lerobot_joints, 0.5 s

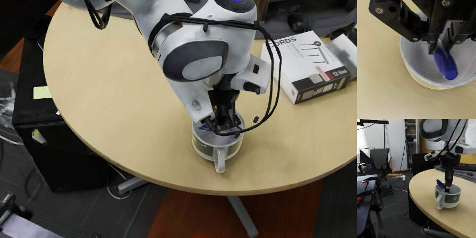R joints 6 39 -28 -115 31 146 -5, 550 -225 80, 0 1 -100, -64 -77 -1, 16. Camera 31 -356 814, 55 24 -80, 40 -92 0
{"j1.pos": 6.1, "j2.pos": 38.9, "j3.pos": -27.9, "j4.pos": -115.1, "j5.pos": 31.4, "j6.pos": 145.8, "j7.pos": -4.9, "grip.pos": 18}

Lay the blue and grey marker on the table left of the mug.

{"j1.pos": 12.0, "j2.pos": 27.9, "j3.pos": -35.2, "j4.pos": -118.3, "j5.pos": 22.6, "j6.pos": 138.4, "j7.pos": 1.1, "grip.pos": 0}
